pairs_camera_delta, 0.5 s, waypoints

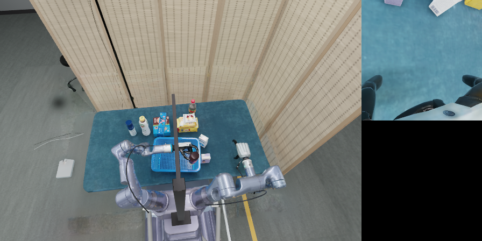R 385 208 1296, -28 16 95, -4 -99 15, 107, tips 6 65 141, 3 160 140, -14 79 95, -27 82 77, -43 81 68. L 81 230 1155, 61 58 -54, 79 -53 31, 54, tips 7 88 125, 24 132 144, 25 77 89, 38 78 75, 54 78 64. Camera 1331, -1 -56 -83

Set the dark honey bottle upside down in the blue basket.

L: position x=+4 y=+29 z=+38 rotation rx=+3.3 ry=-3.6 rz=+1.7 grip=-42 thumb thumb_x=+0 thumb_y=+0 thumb_z=+0 index index_x=+0 index_y=+0 index_z=+0
